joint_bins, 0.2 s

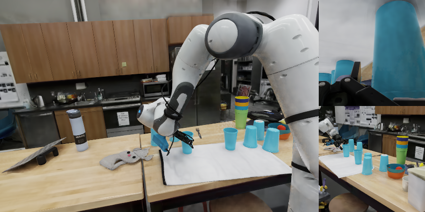R joints 40 22 -11 -118 -48 114 141, 527 110 81, 15 -74 -66, 98 17 4, 88. Camera -204 439 494, 94 -24 -25, -27 -96 -9

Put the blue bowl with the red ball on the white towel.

128 128 128 128 128 127 128 254
